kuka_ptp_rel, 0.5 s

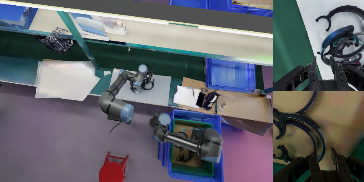R joints -190 -148 -117 1 77 -119, -283 -728 -232, -24 -7 -97, 30 -95 -1, 35. L joints -104 -91 -124 -40 90 92, 450 5 147, 25 -6 -97, -93 28 -25, 34. Camera -108 0 1429, 27 4 -96, 16 -99 0

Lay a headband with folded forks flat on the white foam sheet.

R: PTP_REL {A1 0.48, A2 21.31, A3 -5.00, A4 -16.43, A5 -0.04, A6 0.52}
R: GRIP(34.3)
L: PTP_REL {A1 0.03, A2 -6.10, A3 -1.35, A4 7.46, A5 -0.15, A6 -0.13}
L: GRIP(0.0)
